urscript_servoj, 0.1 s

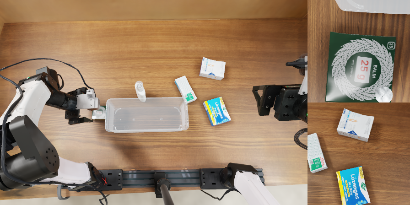R joints -8 62 98 -85 -6 -8, 218 -261 385, 66 2 -75, 3 -100 1, 96. L joints 21 99 61 -61 23 110, 262 281 75, 1 -42 -91, -100 -5 1, 90. Camera 61 30 788, 30 -1 -95, -1 -100 0
servoj([-0.1362, 1.0791, 1.7182, -1.4855, -0.1027, -0.1381]) # right
rq_move(0) # right
servoj([0.3625, 1.7276, 1.0730, -1.0717, 0.3985, 1.9179]) # left
rq_move(15) # left

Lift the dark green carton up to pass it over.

servoj([0.3197, 1.7724, 1.0388, -1.0126, 0.3898, 1.9386]) # left
rq_move(18) # left
